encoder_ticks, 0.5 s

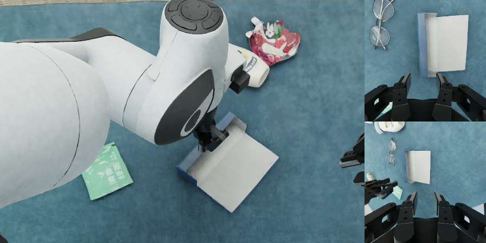R joints 16 -49 -36 -168 4 134 -17, 336 -250 260, 23 46 -86, -60 -62 -50, 28. L joints -7 14 -23 -130 7 142 -34, 461 -23 130, -1 -2 -100, -73 -69 2, 43. Camera 105 15 885, 45 -2 -89, -5 -100 0
2235,1485,1635,135,2094,3567,1855,28,1972,2204,1783,570,2130,3666,1663,43

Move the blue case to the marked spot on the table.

2257,1466,1598,119,2110,3581,1806,28,1940,2256,1805,610,2175,3673,1594,43
